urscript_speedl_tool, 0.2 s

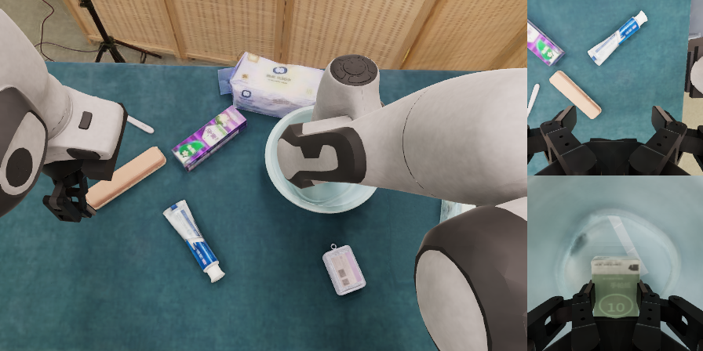R 142 789 356, 1 100 0, 86 -1 -51, 43. L -243 545 208, -1 100 -2, -8 -3 -100, 85. Camera 848, 2 93 38, 100 -2 0

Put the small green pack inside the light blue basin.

speedl(in_tool([-0.001, 0.003, 0.042, 0.01, 0.01, 0.00]), a=5) # right
rq_move(247) # right
speedl(in_tool([0.000, 0.000, 0.000, 0.00, 0.00, 0.00]), a=5) # left
rq_move(0) # left
